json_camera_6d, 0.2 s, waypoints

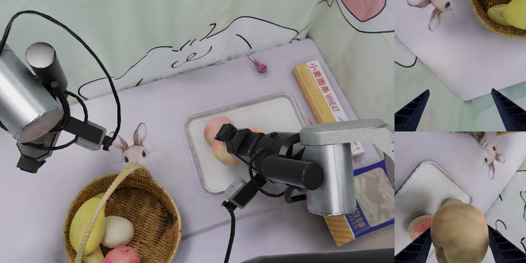R 70 35 756, -42 2 91, -76 -56 -34, 74. L -288 13 709, -15 25 95, -26 92 -29, 94. Camera 866, 0 -39 -92
{"right": {"position": [0.070, 0.035, 0.756], "rotation": [-0.500, 0.829, -0.250, -0.758, -0.558, -0.338], "gripper": 0.074}, "left": {"position": [-0.288, 0.013, 0.709], "rotation": [0.953, 0.293, 0.075, -0.261, 0.922, -0.288], "gripper": 0.094}}

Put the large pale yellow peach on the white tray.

{"right": {"position": [0.096, 0.011, 0.768], "rotation": [-0.528, 0.817, -0.232, -0.753, -0.576, -0.318], "gripper": 0.033}, "left": {"position": [-0.288, 0.013, 0.709], "rotation": [0.953, 0.294, 0.076, -0.261, 0.921, -0.289], "gripper": 0.094}}
